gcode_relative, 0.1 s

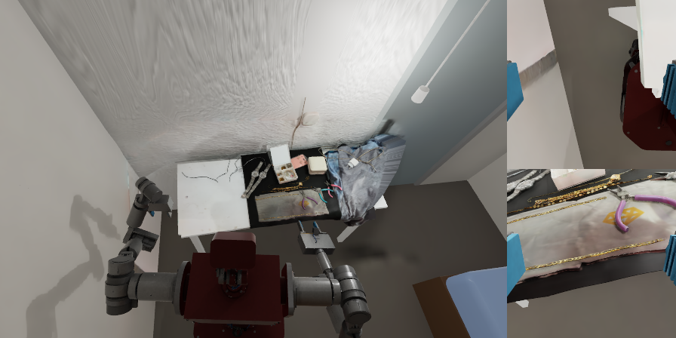R 346 -320 94, 90 17 -40, 8 -97 -23, 74. L 365 393 119, -1 2 -100, 1 -100 -2, 74. Camera -122 -37 1321, 54 -1 -84, 2 -100 3

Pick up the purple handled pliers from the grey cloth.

T1 G91 G1 X13.9 Y14.5 Z-3.2 A1.2 B1.8 C1.7 S74.0
